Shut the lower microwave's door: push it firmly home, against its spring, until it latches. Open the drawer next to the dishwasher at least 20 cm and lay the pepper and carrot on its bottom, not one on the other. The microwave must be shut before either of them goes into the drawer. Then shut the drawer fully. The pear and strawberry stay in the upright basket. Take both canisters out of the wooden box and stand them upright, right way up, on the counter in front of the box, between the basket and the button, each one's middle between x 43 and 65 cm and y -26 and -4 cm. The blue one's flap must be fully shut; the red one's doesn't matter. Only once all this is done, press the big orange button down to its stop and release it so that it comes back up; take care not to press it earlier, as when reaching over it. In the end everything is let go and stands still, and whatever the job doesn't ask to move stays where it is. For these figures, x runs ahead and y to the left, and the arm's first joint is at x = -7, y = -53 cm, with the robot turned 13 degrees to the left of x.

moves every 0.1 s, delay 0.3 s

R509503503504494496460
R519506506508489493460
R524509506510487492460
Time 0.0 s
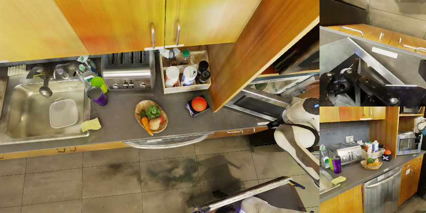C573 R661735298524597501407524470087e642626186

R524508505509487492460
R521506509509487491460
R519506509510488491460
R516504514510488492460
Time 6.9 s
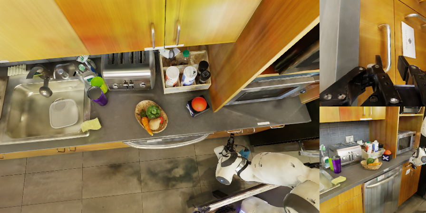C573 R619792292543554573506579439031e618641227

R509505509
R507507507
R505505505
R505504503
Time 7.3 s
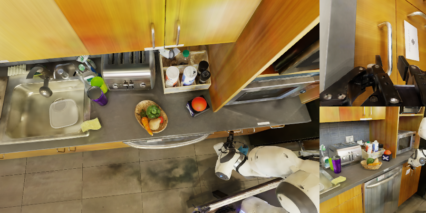C573 R622796296543553573506579439031e617646233

R506504504
R506504504
R505504504
R504502501
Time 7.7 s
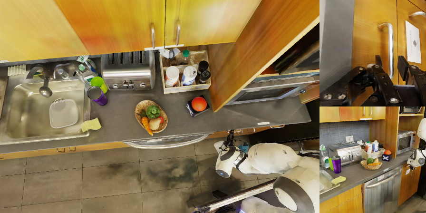C573 R623797298543553573506579439031e618647235

R502500500
R502499500
R502498500
R502498500
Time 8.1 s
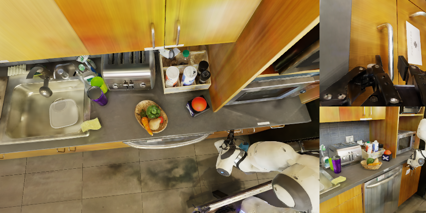C573 R624799299543553573506579439031e618648236

R502498500
R502499500
R502499500
hold
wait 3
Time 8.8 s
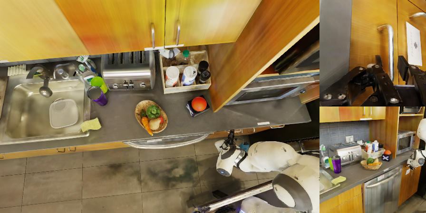C573 R624798299543553573506579439031e618648236

R500499500500499500470
R500499500500499500470
R500500499500500500473
R500500499500500499483
R500497494501500499492
R501498485501500499492
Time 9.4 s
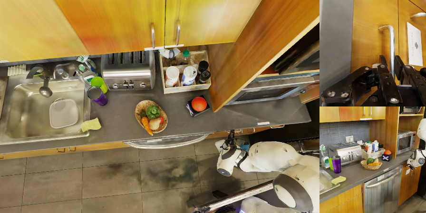C573 R624799299542554573506578438009e618648236

R502498473500500499492
R503498465
R503498464497501499492
R503498465496501498492
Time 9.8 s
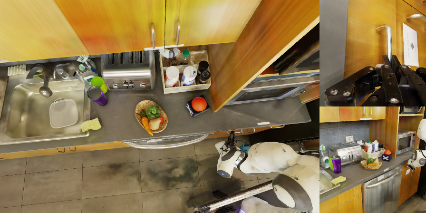C573 R625799294543553573507579439009e617647235

R503498466494502497492
R503498466493502497492
R503498465492502496492
R503498466492502496492
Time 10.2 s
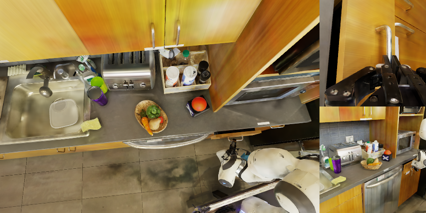C573 R626799281545556570508575434009e616645232

R503498465492503496492
R503499465492503497492
R504499465492502497492
R504499465491502496492
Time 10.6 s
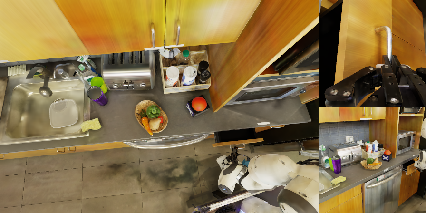C573 R628799268550561561509567426009e616642228

R504499465491502496492
R503499469493502497492
R503499477495501498492
R502499481496501498492
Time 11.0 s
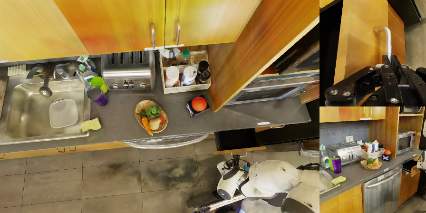C573 R629799253556565552510556418009e615640224

R502499484496501498492
R502499483496501498492
R502499485496501499492
R502500488497501499492
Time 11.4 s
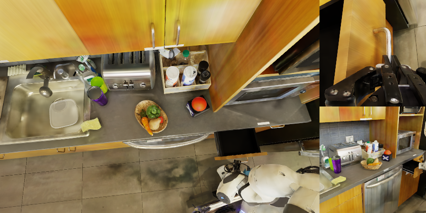C573 R630799247558566548510552415009e615639222

R502500489
R502500489498501499492
R502500488497501499492
R502500488497501499492
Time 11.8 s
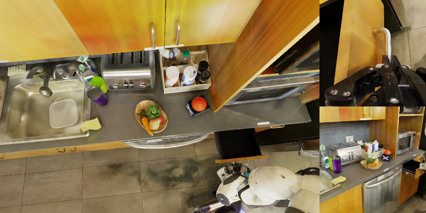C573 R630799244559567545510549414009e614639221

R501500491
R501500494
R501500496
R501500497
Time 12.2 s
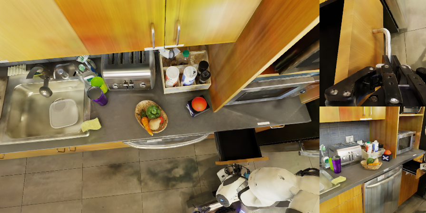C573 R631799241560568543510547412009e614638221

R501500497
R501500497
R501500497
R501500497
R501500498
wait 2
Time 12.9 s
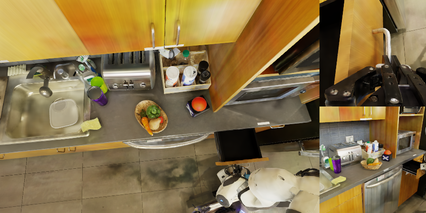C573 R631799240560568543510547412009e614638220

hold
R501500500500500500514
R501499500500500500514
R488491498500500500514
R471484499500500501505
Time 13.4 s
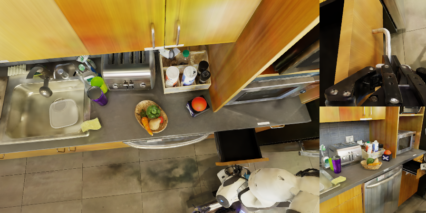C573 R631798240560568542510547412013e614637218

R456474497500503503500
R454470494500506506500
R452468495499508508500
R453469496499509508500
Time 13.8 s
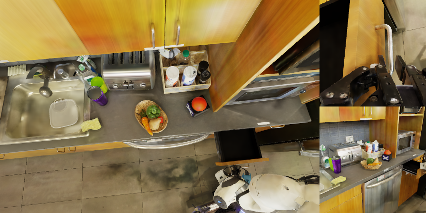C573 R620791238560569541505547412023e617633207

R459475499498508507500
R466480504498506505500
R471485509499506505500
R468485512499506505500
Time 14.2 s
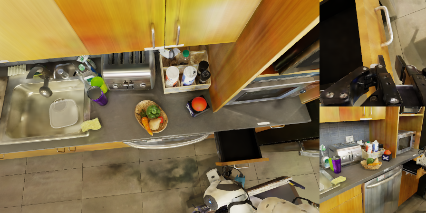C573 R602779237556576533489546412023e622628192

R468484514499505505500
R469484515499505505500
R470485515500505505500
R470486515499506505500
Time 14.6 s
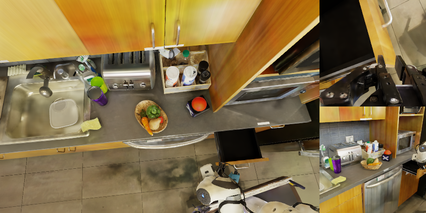C573 R590772242553581527478544413023e623627190

R469487515499506505500
R469486516499506505500
R469486516499505505500
R470485516499505505500
